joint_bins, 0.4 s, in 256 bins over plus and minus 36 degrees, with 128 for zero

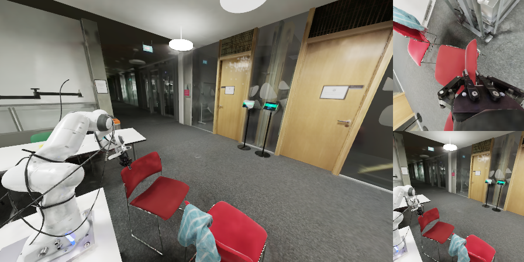R joints 49 46 10 -96 -32 115 40, 372 437 740, 11 -49 -87, -59 67 -45, 21. Camera 160 -710 1439, 64 70 -30, 74 -67 2

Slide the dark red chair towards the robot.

129 128 127 128 128 128 128 140
